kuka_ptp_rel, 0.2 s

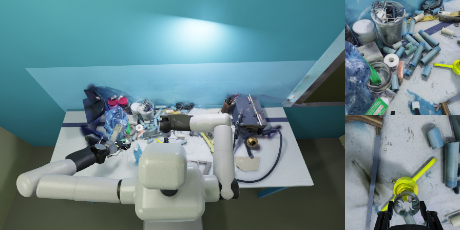R joints 92 9 -116 -86 63 60 28, 368 27 76, 0 0 -100, 100 2 0, 48. L joints 8 107 33 -127 -84 8 5, 350 288 125, 53 -31 -79, -50 -87 1, 37. Camera -146 -17 1268, 53 0 -85, -2 -100 -1

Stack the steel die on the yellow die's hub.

R: PTP_REL {A1 0.71, A2 -1.06, A3 -1.54, A4 0.28, A5 3.96, A6 -0.96, A7 -2.52}
R: GRIP(4.0)
L: GRIP(37.5)
